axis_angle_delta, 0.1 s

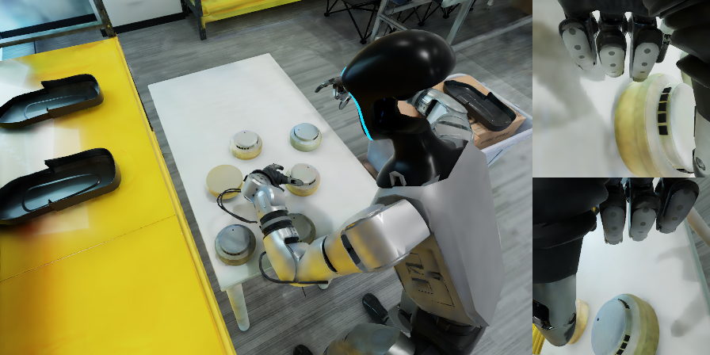R 319 -280 81, 14 84 -53, -96 24 12, 82, tips -18 -50 140, -19 -155 136, 1 -81 89, 15 -83 88, 31 -86 81. L 266 -27 7, -59 -66 -47, 80 -38 -46, 84, tips -19 52 140, -20 158 132, 2 85 88, 16 85 86, 31 91 82. Camera -4 389 660, 39 -46 -79, -76 -65 0

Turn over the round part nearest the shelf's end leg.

right position: 0.0 0.0 0.0; gripper: 8.3; thumb: 0.0 0.1 0.0; index: 0.0 0.0 0.0
left position: 1.5 1.8 1.9; rotation: 0.75 -0.64 -0.16 5.9; gripper: 8.5; thumb: 0.0 -0.1 0.0; index: 0.0 0.0 0.0
